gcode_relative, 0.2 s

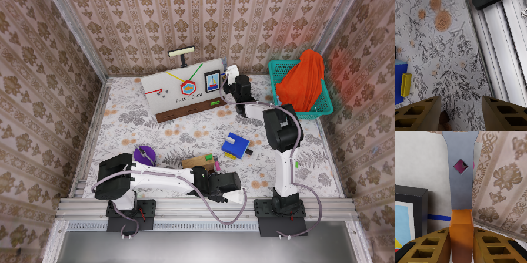R 588 -120 160, 94 25 -21, 29 -94 19, 18. L 64 -89 92, 21 -44 -87, -90 26 -35, 38. Camera -165 4 949, 49 2 -87, 0 -100 -3

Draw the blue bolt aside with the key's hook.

T1 G91 G1 X-7.3 Y-2.7 Z0.5 A-0.1 B0.2 C0.0 S4.2
T2 G91 G1 X0.0 Y0.0 Z0.0 A0.0 B0.0 C0.0 S38.5
